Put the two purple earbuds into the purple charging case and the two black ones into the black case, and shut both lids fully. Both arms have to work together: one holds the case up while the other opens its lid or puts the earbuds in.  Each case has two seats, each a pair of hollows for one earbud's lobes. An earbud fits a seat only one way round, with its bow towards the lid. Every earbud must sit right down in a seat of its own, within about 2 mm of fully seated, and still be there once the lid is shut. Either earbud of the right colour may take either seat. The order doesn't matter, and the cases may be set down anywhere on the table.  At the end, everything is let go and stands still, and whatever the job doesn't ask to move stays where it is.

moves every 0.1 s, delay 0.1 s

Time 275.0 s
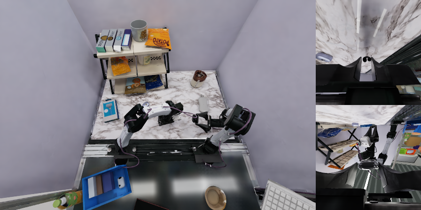C561 R565707333405530512488500401069 L506732339490599502529505404026

R486509484500473493490 L498482506502493494500
R488509484500474493490 L498483506502493494500
R490510484500474493490 L498483506502493494500
R490510484500474493490 L499483506502493494500
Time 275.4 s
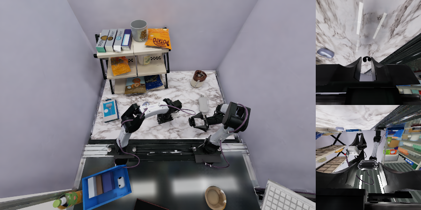C561 R560709328408537487515501401069 L504728341493600505534507406026

R492510484500474492490 L500483506502493493500
R494510485501474492490 L500483507502493493500
R497511486502474492490 L500483507503493493500
R498512487502474492490 L501482507503493493500
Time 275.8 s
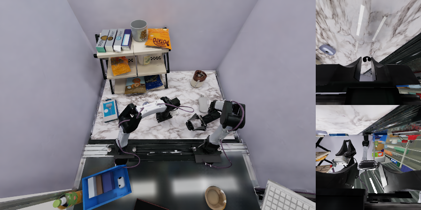C561 R557712323418544464540501408069 L503725344496600507538508408026

R500512487503474492490 L501483507503493493500
R501512488504474492490 L501483507503493492500
R503512490505474493490 L500483508503493492500
R505513491505473493490 L500483508503493492500
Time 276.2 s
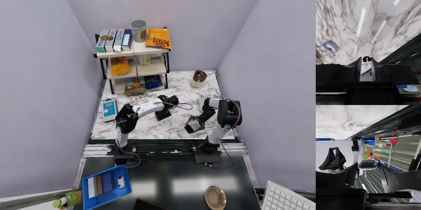C561 R556714320431551449560500420069 L502722345499599510542510410026

R507513493505473494490 L501483509503493492500
R508513494506473494490 L502483509503493492500
R509513496506473495490 L502484508503493492500
R510512498507472495490 L502484508503493492500
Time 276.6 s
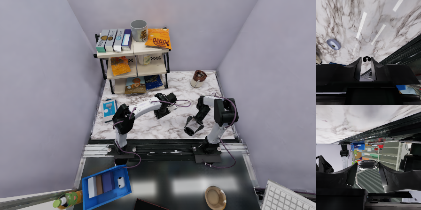C561 R557718317452559435580500440069 L500718348503599514548511413026

R511512500507472495490 L502483508504493492500
R512512502507472496490 L502483509504493492500
R513512503506472496490 L501483509504493492500
R513512505506471497490 L501483509504493492500
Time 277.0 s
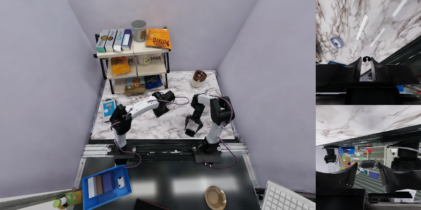C561 R559721317472566430593500463069 L499715350506598518552512416026

R514512506506471497490 L501483509504493492500
R515511508506470498490 L502483510504494491500
R517510509505470499490 L502483510504494491500
R518509510505470499490 L502483510504494491500
